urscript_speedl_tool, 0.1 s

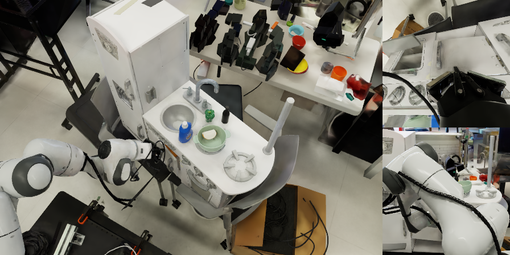R -136 1275 653, 55 75 37, -56 0 83, 0. Camera 1434, 0 85 52, 100 0 0

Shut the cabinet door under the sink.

speedl(in_tool([0.000, 0.000, 0.000, 0.00, 0.00, 0.00]), a=5)
rq_move(255)
